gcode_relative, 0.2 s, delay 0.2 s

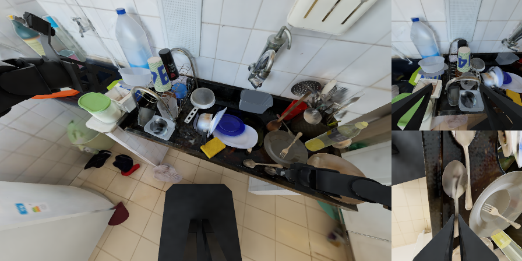R 295 -385 42, 28 -4 -96, 93 -23 28, 7. L 550 323 369, 84 -35 -42, -39 -92 0, 91. Base. Camera 218 27 570, 50 0 -86, 0 -100 0

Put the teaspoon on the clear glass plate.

T1 G91 G1 X36.5 Y-32.9 Z5.0 A-3.3 B0.6 C-1.0 S0.0
T2 G91 G1 X0.0 Y0.0 Z0.0 A0.0 B0.0 C0.0 S91.6
